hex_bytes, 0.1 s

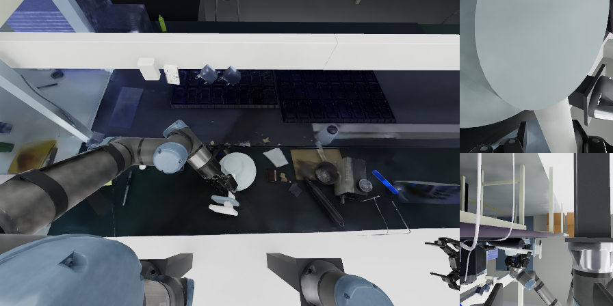R 673 698 -62, -96 19 22, -22 1 -97, 88. L 16 676 145, 60 60 -53, 59 -78 -22, 48. Camera 746, 1 91 42, 100 -1 0

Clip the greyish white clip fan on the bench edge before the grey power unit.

8008008008008008000007E58077D9796826856E90
